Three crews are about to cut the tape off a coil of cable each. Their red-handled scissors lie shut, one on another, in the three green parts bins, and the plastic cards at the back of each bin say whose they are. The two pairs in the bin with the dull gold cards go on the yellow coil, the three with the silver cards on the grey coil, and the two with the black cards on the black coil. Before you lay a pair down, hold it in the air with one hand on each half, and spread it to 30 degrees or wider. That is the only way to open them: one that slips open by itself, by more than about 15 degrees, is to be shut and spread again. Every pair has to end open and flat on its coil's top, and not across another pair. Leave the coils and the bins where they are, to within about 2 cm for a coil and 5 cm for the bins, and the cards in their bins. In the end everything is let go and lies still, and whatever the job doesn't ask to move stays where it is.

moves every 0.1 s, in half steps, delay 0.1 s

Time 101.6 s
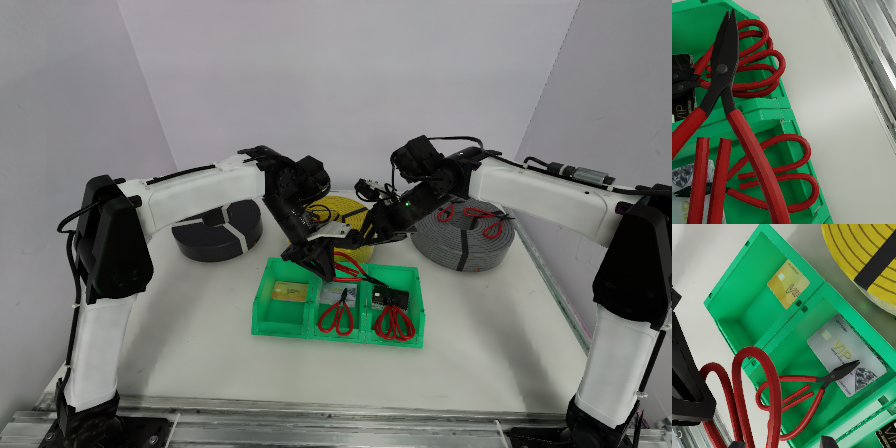C541 R513618368432574504561553558030 L500626352550580467458489410009

R456518503490484519500
R462528496485484514500
R467530491482484512500
R473524488484486510500
R478526493485488507500
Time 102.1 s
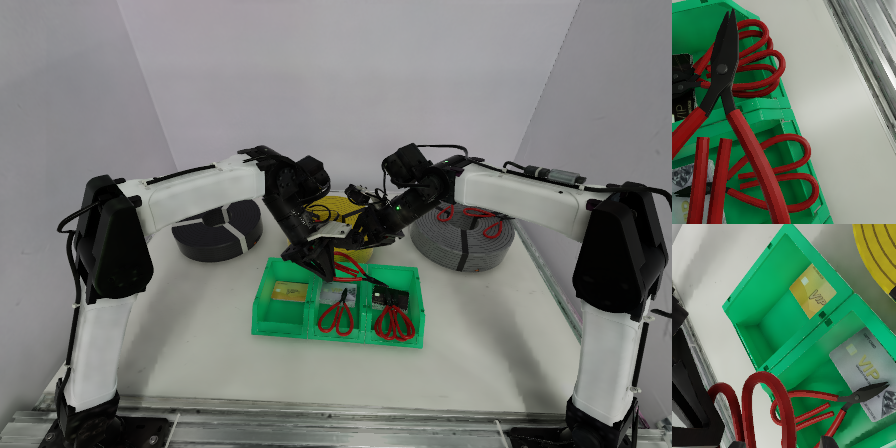C541 R508621368427568496554561558030 L500626352550580467458489410009

R485526495488490503500
R487528499490492500500
R489534498489492498500
R493538497489492496500
R495536495489492496500
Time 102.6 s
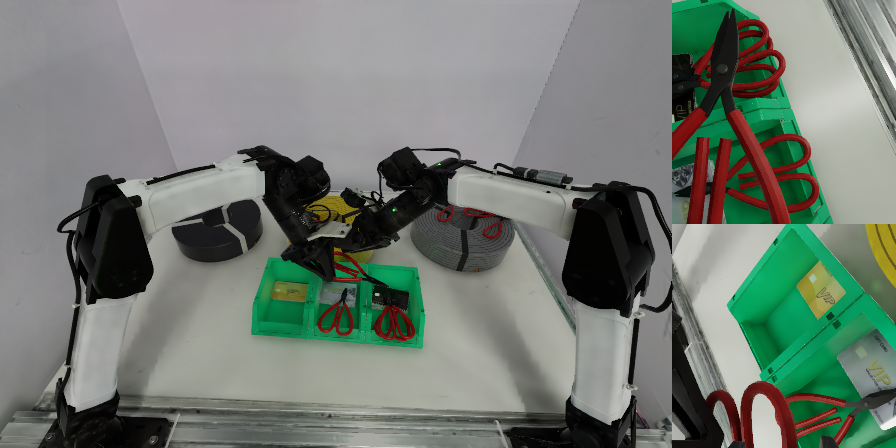C541 R506623368426567492552564557030 L500626352550580467458489410009

R494530493489494498500
R496524493491494498500
R496520493491494498500
R496520493491494498500
R496520493491494498500
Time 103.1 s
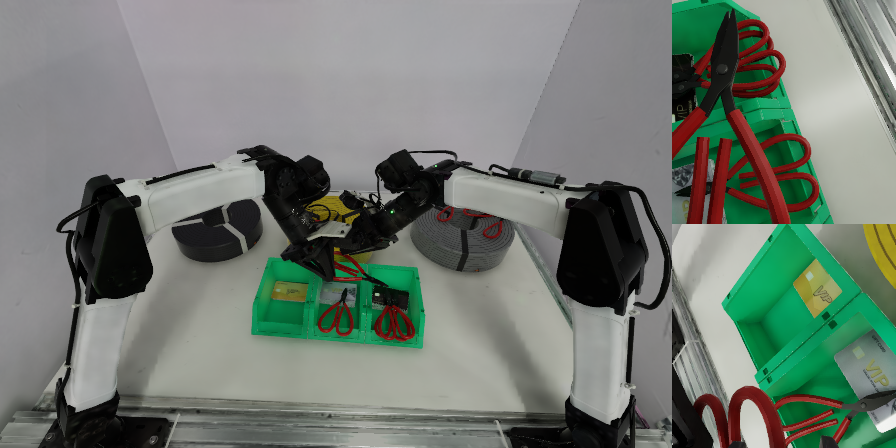C541 R506624368427567491552564557030 L500625352550580467458489410009

R498520492491494498500
R500516492494496499500
R501506494
hold
hold
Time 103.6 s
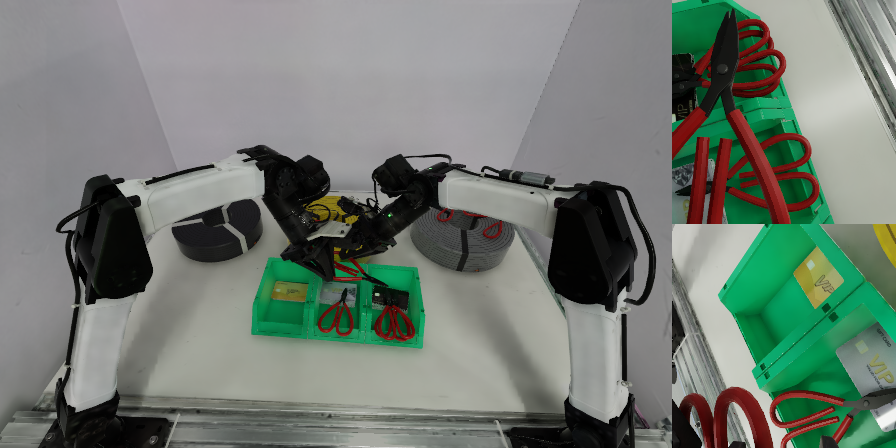C541 R506627368428568487551565556030 L500625352550580468458490410009

hold
hold
R500500500500502500470
R502500500500502500470
R500500500500502500484
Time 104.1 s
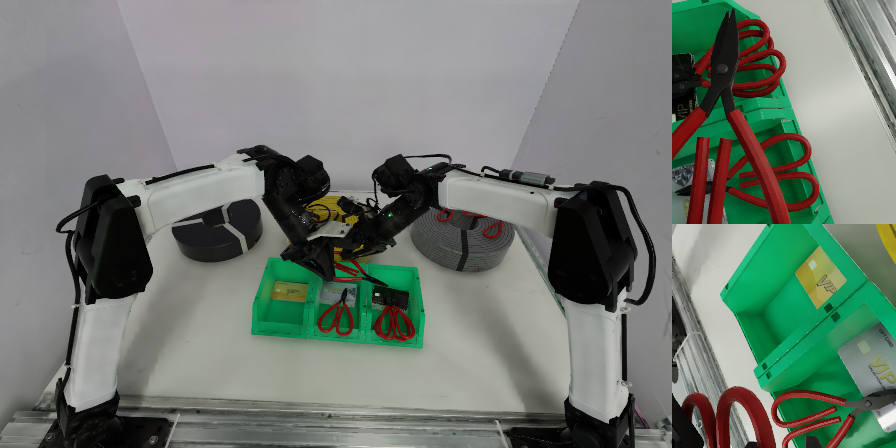C541 R505627367427567486550566556013 L499625352550580468458489410009

R502502502500502498492
R502502502500502498492
R502502502500502498492
R512502508500516498492 L502500489500486498492
R521502514500532498492 L504500479502470498492
R531498518500546498492 L506498470502456498492
R538486524504552499492 L507488476503448497492
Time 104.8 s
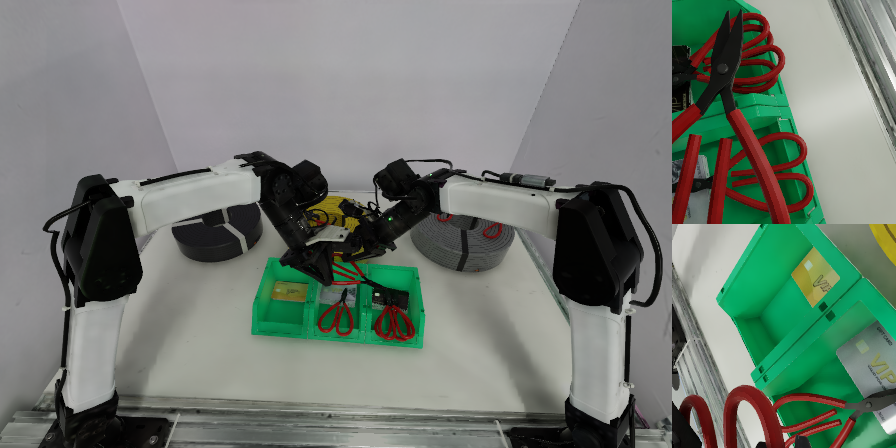C541 R506629367426567489553567552009 L499627349551580470464488407009

R540482532506556499492 L511484485506444499492
R543488540506560499492 L516492488506442499492
R533494538503546497492 L514496499504456499492
R522494534505532497492 L510498510503468497492
R513494530505518497492 L508498519503480497519
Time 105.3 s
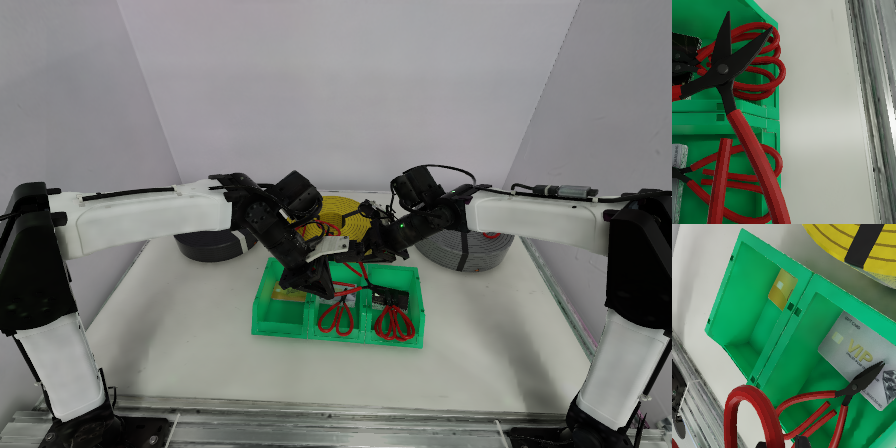C541 R511628367426567508564567536009 L500626342557581484488489401009

R511496524505512497492 L508502519505488497519
R511496520505508497492 L510502518505492497517
R508492517506506499492 L505510513504494501500
R505490515504504501492 L502516508501496504500
R503488514 L499516504
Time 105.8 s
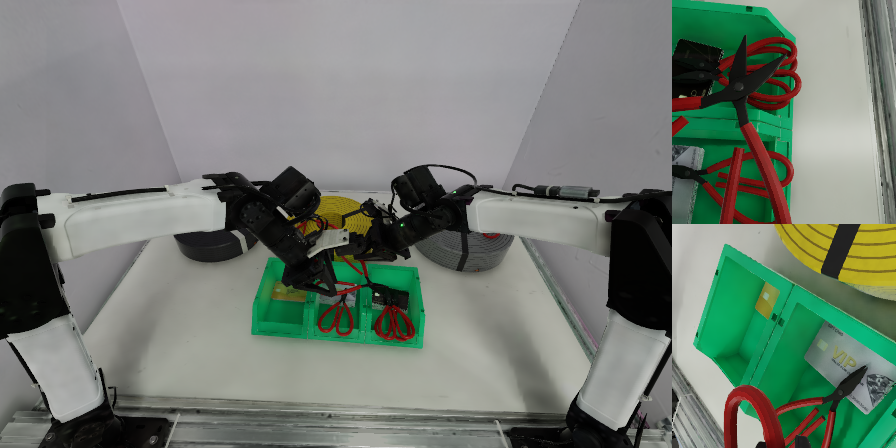C541 R512628369428569513568565533009 L501623344560579490495492400027

R502488510 L498486502505498497500
R499488506 L499456504510498490500
R497488503 L504436501514490487500
R495488503 L510418500517484482500
R500488529503510503492 L519442494510470490490
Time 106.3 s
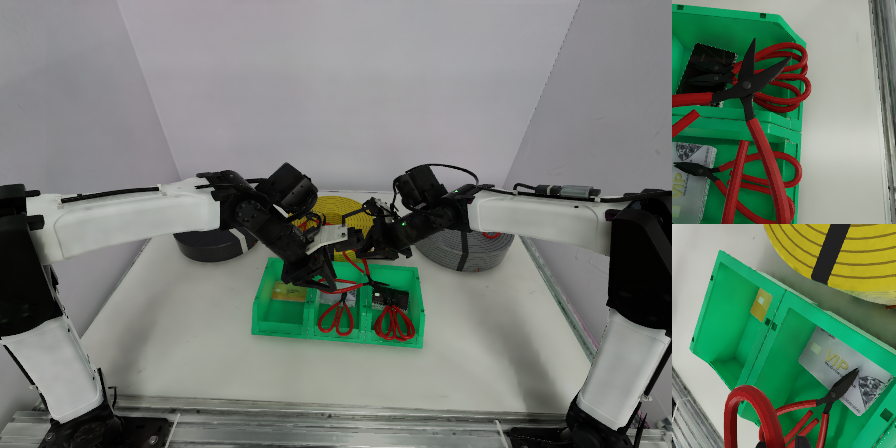C541 R513628370429569514569565532009 L500620346562578496499496400027

R504488554503520503493 L527478490502460498490
R510488582502530502493 L530512485493456504492
R512496602502536502493 L527528490490454508500
R511512600498536498493 L520526500489456506500
R513526597495536497493 L523524501491456506500
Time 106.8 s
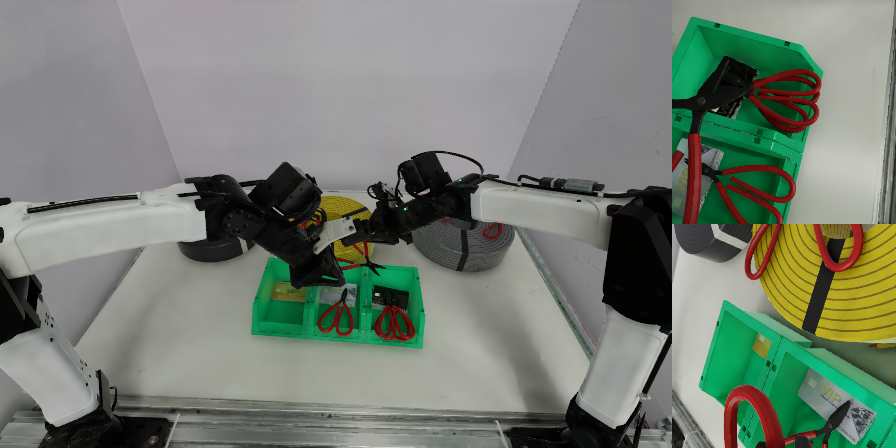C541 R515623381430566526571566525009 L504615343563577510520497402017

R513528597493538497493 L525528501492456508500
R512522594495536497493 L524534499492458508500
R515518597497538497493 L526534498490458510500
R515520599497538497493 L527528500492458508500
R516524593495538497493 L527520500493460506500
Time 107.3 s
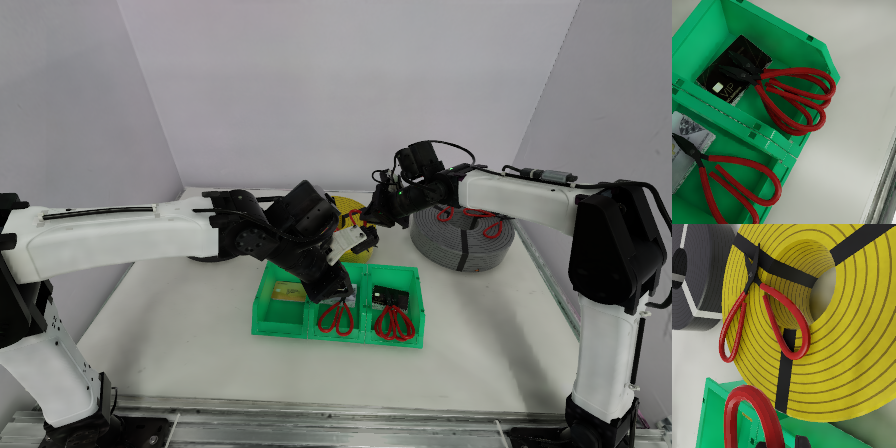C541 R517623398437566540575566509009 L507620341556581519542492410017

R520528594493538495493 L524518499493460506500
R522532593491540496493 L524516497492458508500
R523534589491538496493 L522516497492460508500
R525536589490540494493 L519522494492458510500
R527540588489540494493 L515528493490458512500
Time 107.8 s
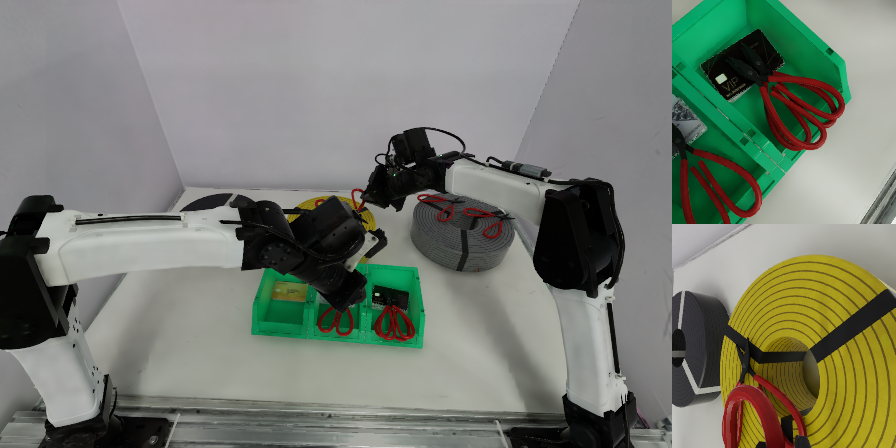C541 R519622416445565553573568494009 L512623339549583527562489422017

R525540585490538494493 L511526494493460514500
R527562576488536492493 L515528493491454514500
R527584566488534492493 L514532489489450515500
R524606544488526492493 L515534486489446517500
R518614525488518492493 L511536485489448517500
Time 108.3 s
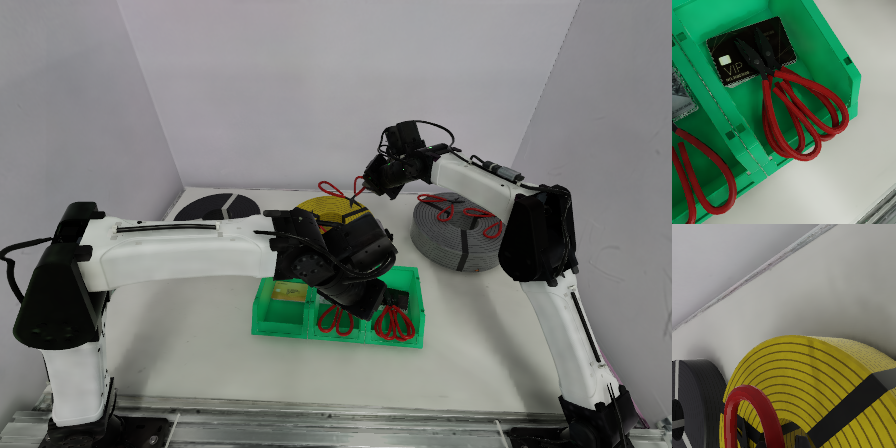C541 R522624432456565562570568479009 L518627337539586532579487440017

R513598512492512493493 L500532490492456518500
R506582511497508495493 L494528493494460518500
R503574512499506496493 L490524494495466515500
R503568512 L492520493495470515500
R502568510 L490522492497476515500
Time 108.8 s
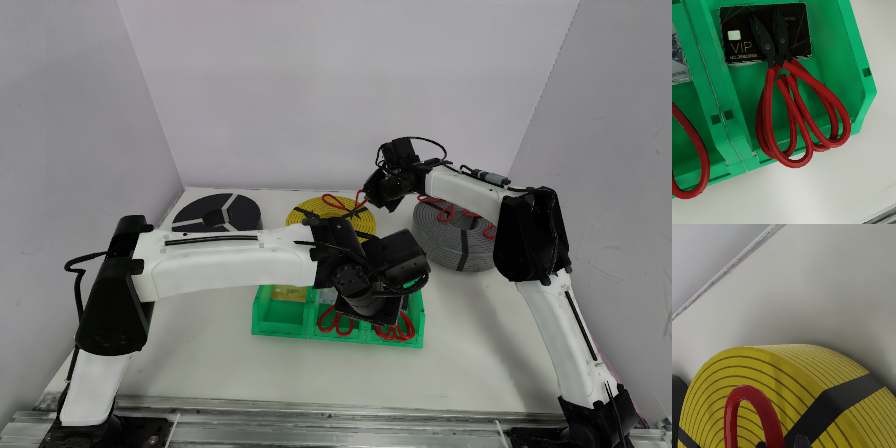C541 R523635433461568562570565472009 L521631336527590534592487462017

R502568508 L492520492497480515500
R502562508 L489520494499484515500
R504554507 L492518493499484515500
R503550505 L494520491499482516500
R503548503 L498522490498478517500
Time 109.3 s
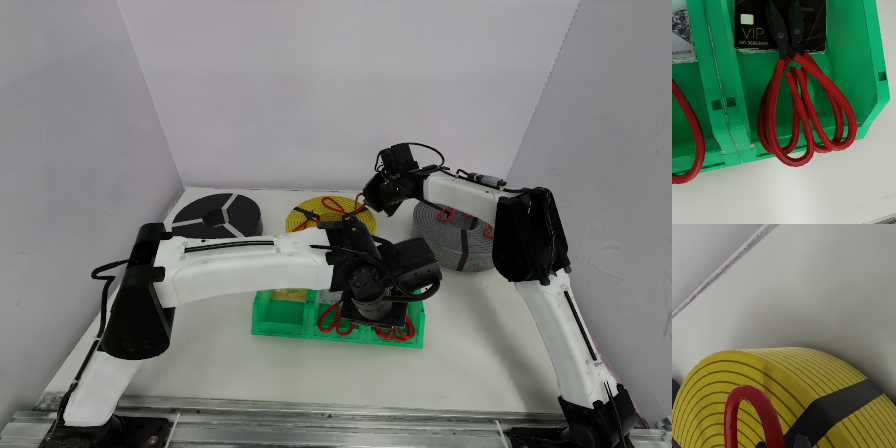C541 R523638433461568562570566473009 L523632335522591534596487474017

R505548503497502495493 L492524490498482517500
R505546503497502495493 L484522491499488516500
R504544501497502495493 L476518495501492516500
R504534501 L481510496503496514500
R502514502 L485508497503498514500
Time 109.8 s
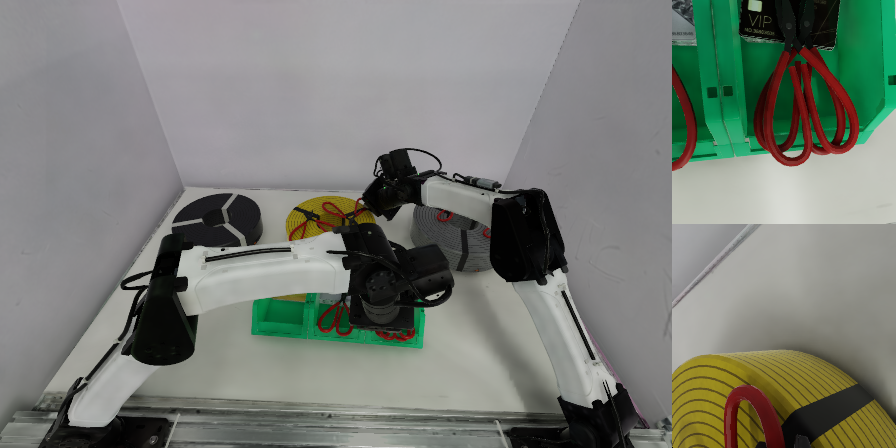C541 R524643433462569562571565471009 L524634334517593533598489483017

L487508497505500511500
L489510498505502511500
L487510499502502510500
L490510500502502508500
L494506501
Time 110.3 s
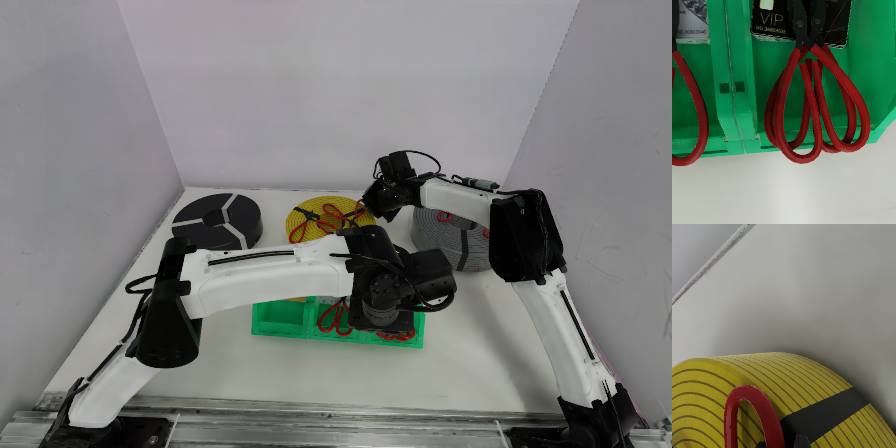C541 R524644434463569562571564471009 L522635333512593535598493484017

hold
hold
hold
R500500498500500500514
R500500498500500500509
R500500498500500500507
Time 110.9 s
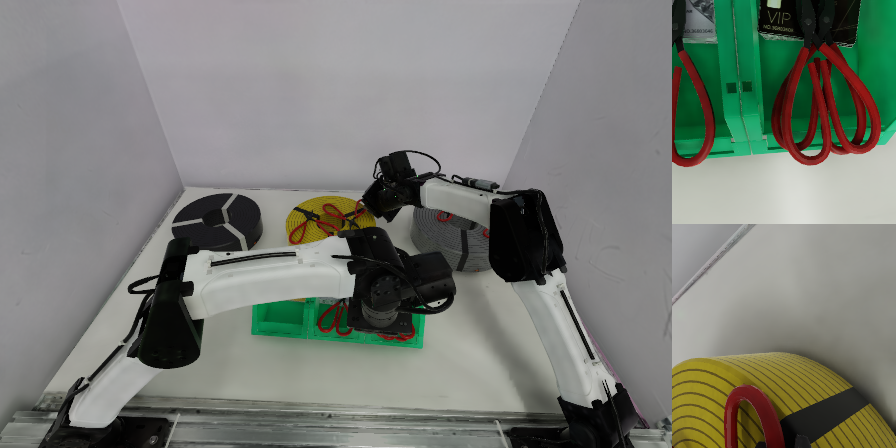C541 R524644434463569562571565471009 L522635333511593535599495484017

R503508493
R503506493
R501506494
R501506496
R514488491497504495500 L523504509506502489500
R526468486498508492500 L543510519511504477500
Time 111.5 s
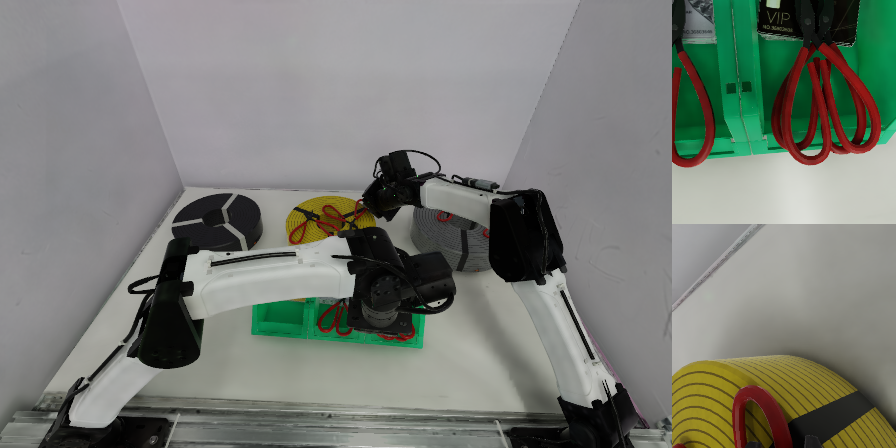C541 R523643434462568563570565472017 L522635333511593535598495483017

R539444473499512488500 L543522538524498480500
R551420462501516485500 L539516557535492482500
R542422466503512487500 L533488550533492481500
R519416455505506497515 L522496546530490487500
R498420451508500507515 L512510536523492495500
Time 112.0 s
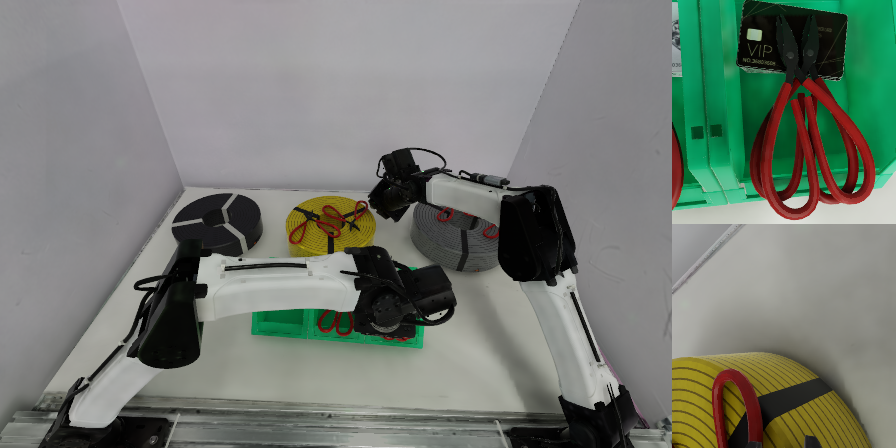C541 R530641430471572563574559466019 L526642339515587546598492483017

R489432441506496509510 L507514533520492498500
R476428448509494512500 L506522529516492501500
R471424469511494514500 L503524522513494501500
R471422478514494515500 L499530516507494505500
R474424483514494515500 L496528511505494505500
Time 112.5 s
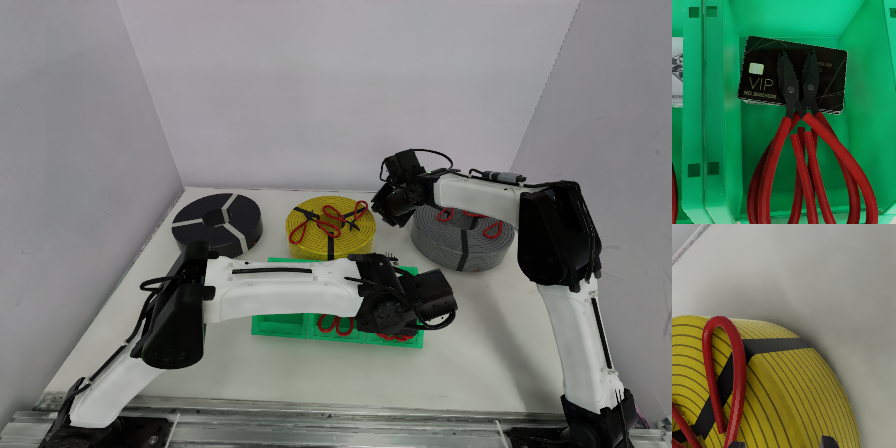C541 R530639421472575560575556465031 L527643343514583554599493485017

R475430479512494516500 L496526509503494505500
R473426479512494516500 L494526510503494505500
R469426480514492517500 L494524510503494505500
R469428480514492515500 L493520508503494505500
R471430480512492516500 L492520508503494505500
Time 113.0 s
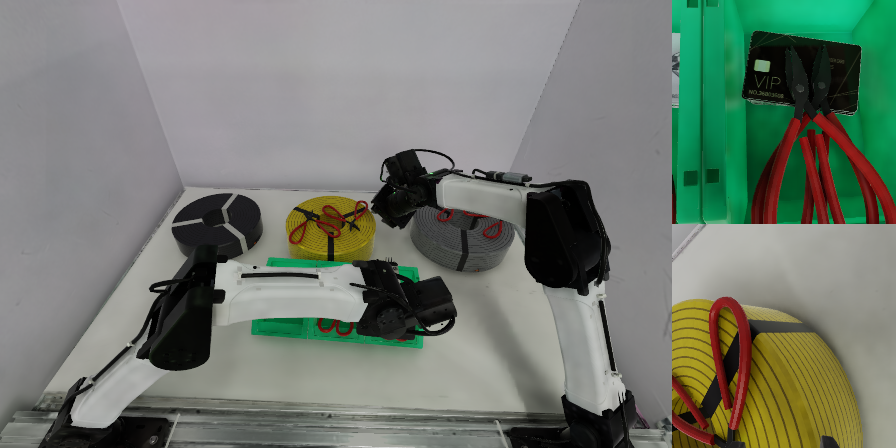C541 R530638417470575559574557465031 L527647343511582555599496485017

R472430484512494516500 L492518508501494506500
R475430489514494515500 L493512506501494504500
R478434493514496515500 L493510506501494504500
R479434496513496514500 L495506507502494502500
R479436498513496514500 L497502507502494500500
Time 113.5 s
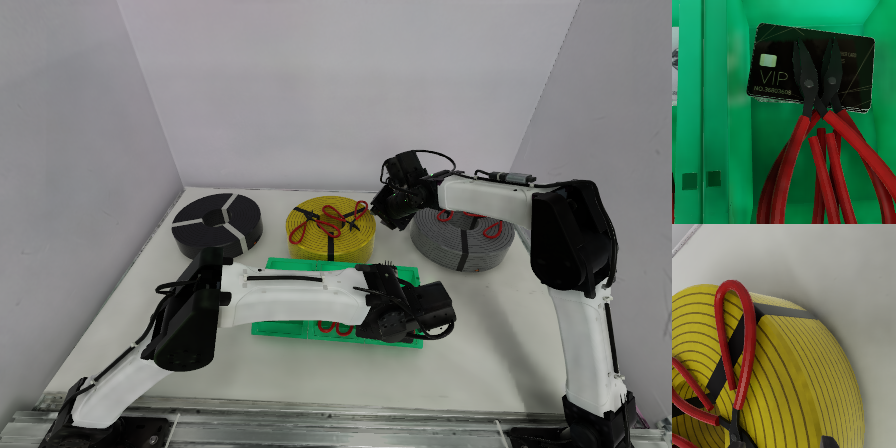C541 R529637415469574559574558466031 L526649343509583555599499485017

R479436498513496514500 L497500507502494500500
R479436498513496514500 L499500506
R479440498511496512500 L499500504
R485456499508496510500 L499500504
R492482502503498505500
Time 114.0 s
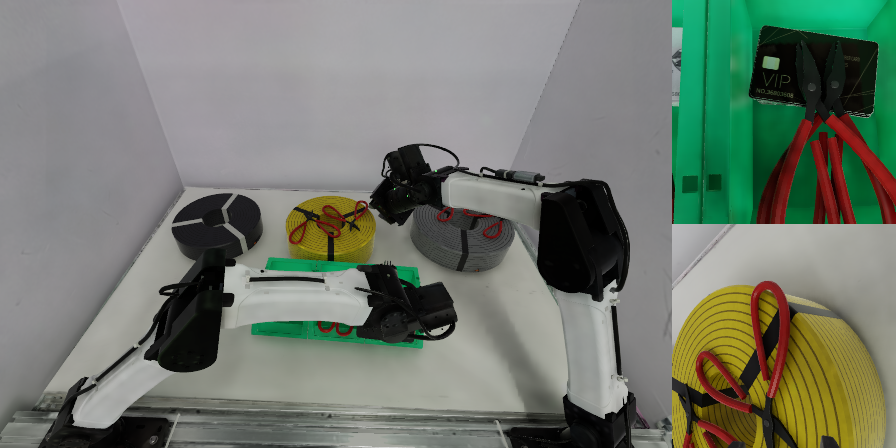C541 R527631415465571562572562469031 L526649344508582556599499487017

R498502502
R502510502
R503510503
R502512502
R503510503
R503510503
R502510502
R502510502
R502510502
R502510502
R502510502 L500508498
R500508502 L498514498500500502500
R500508502 L498520498499500504500
R500508500 L496526499
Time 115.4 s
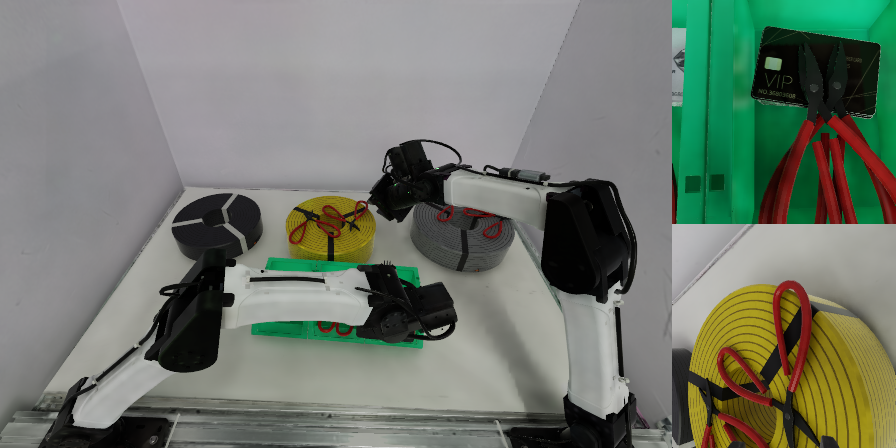C541 R525628415462568563570565472031 L526649344507582556599499488017

R502506500 L496528501499500506500
L496526501
L498518500
L498512500
L500508500
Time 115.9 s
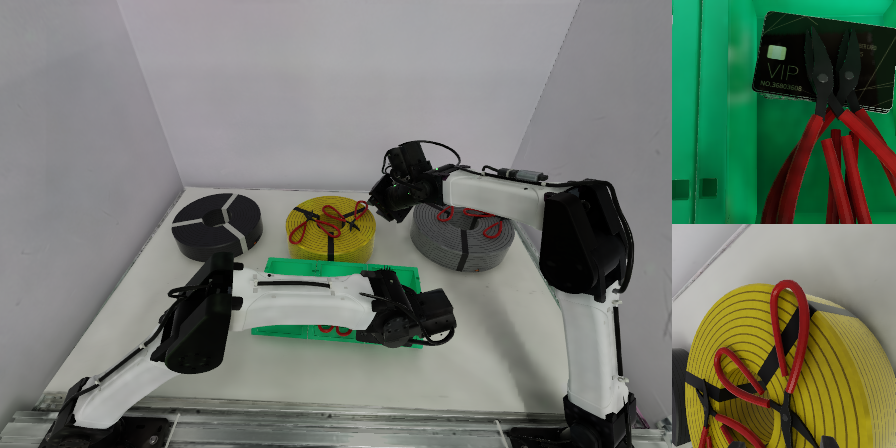C541 R525628415463569563571565471031 L525653344505583556599502488017

L498508500
L498508500
L498508500
L498508500
L498508500
L500504500
hold
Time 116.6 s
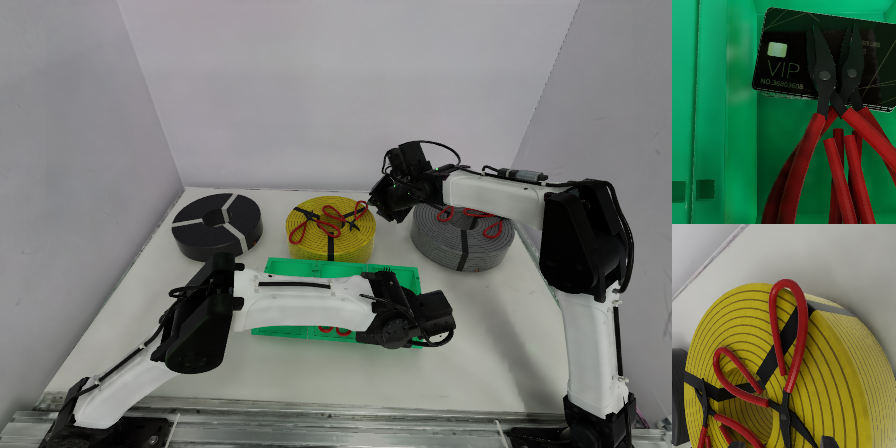C541 R525629415463569562571564471031 L525654344505583556599502488017

hold
hold
L500500500500500500484
L500500500500500502484
L500502498498500500492
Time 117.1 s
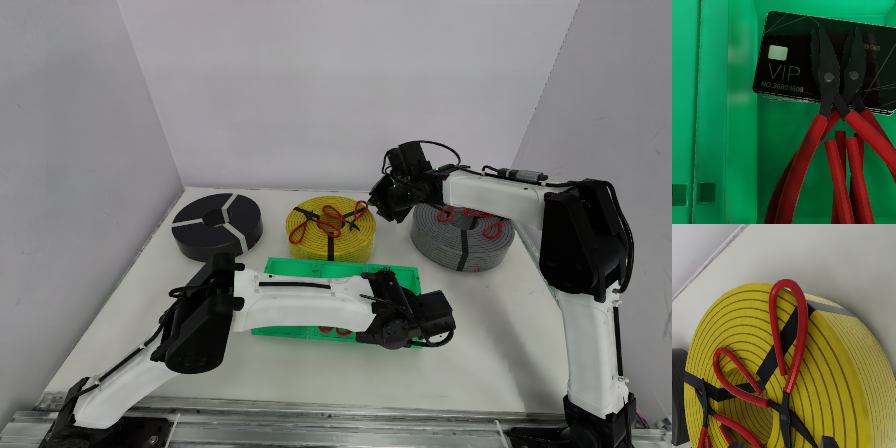C541 R525629415463569562571564471031 L525654344505582557599502488009

L499502496498500500493
L499502496498500500493
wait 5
L500478498499500496493
L504456499500500492493
L504426499501500485493
L506398501502500479493
L506392501503500477493
R502494479500494500500 L508364500506500470493
R505490458502488500500 L509348502507500466493
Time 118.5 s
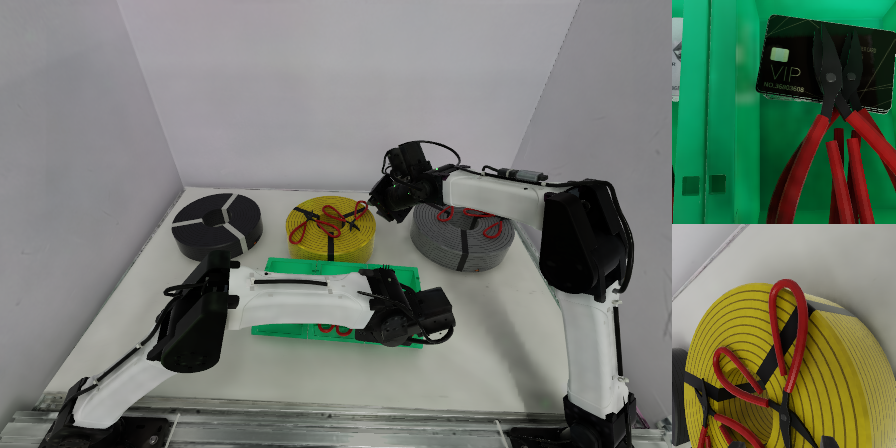C541 R525629415463569562571564471031 L525651344506582556599501488008

R508486441502484498500 L504346501507500466493
R508460423506476501500 L486360513508498472493
R501424418513472505500 L472378522508496480493
R496414407516466509500 L458392532510494488493
R489424429516472509500 L459416529508494492493
